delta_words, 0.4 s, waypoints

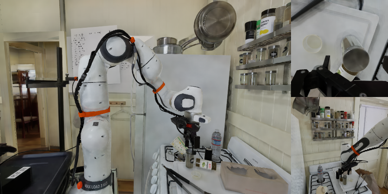R 253 361 745, 0 100 0, -11 0 99, 87. Camera 522, 0 10 99, 100 -3 0

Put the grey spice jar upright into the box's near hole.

R right 1 down 7 tipaway 0 close 40
